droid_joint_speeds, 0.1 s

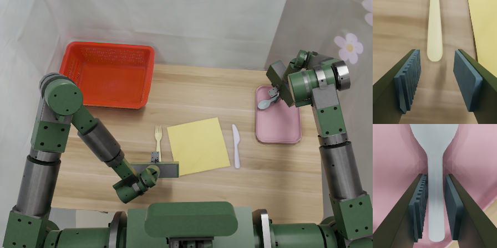R joints 23 104 -104 -79 -149 38 -135, 536 -352 23, 0 1 -100, 89 46 0, 17. L joints 149 -108 32 130 106 57 -150, 268 104 54, 34 -1 -94, 0 -100 1, 33. Camera 1 14 1176, 35 -1 -94, -2 -100 0

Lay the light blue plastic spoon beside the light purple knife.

[0.08, 0.09, -0.10, -0.04, 0.15, 0.11, -0.09, 1.00, 0.00, 0.00, 0.00, 0.00, 0.00, 0.00, 0.00, 0.62]
